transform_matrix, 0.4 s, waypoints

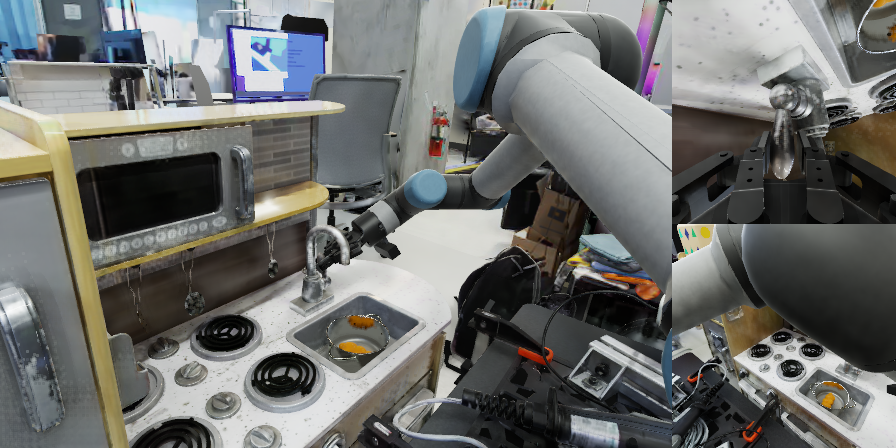R 763 -209 84, 32 80 -50, -85 48 22, 24. Camera 186 389 499, 62 -69 -36, -73 -68 4
matrix: -0.416 -0.850 0.324 0.763 -0.352 0.479 0.804 -0.209 -0.838 0.220 -0.499 0.084; gripper: 0.024

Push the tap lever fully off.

matrix: -0.414 -0.851 0.323 0.763 -0.355 0.477 0.804 -0.211 -0.838 0.218 -0.500 0.086
